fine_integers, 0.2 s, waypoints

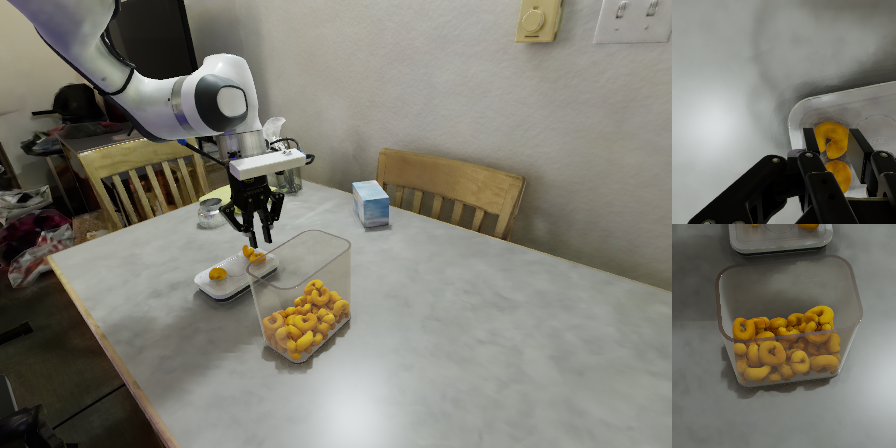R 624 143 84, -8 -17 -98, -99 13 6, 28. Camera 273 -428 451, 63 62 -46, 68 -73 -6
62406,14307,8420,19604,-22315,1099,2841

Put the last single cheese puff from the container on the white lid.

59369,13968,14271,20959,-21664,-457,2825
